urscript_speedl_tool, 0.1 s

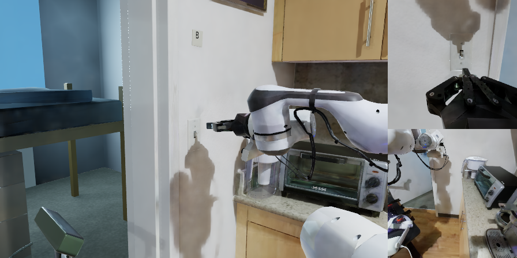R 57 180 1051, -76 13 64, -65 0 -76, 0. Camera 536, 0 18 98, 100 -1 0

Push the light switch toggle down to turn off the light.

speedl(in_tool([0.000, -0.002, 0.101, 0.00, 0.00, 0.00]), a=5)
rq_move(255)
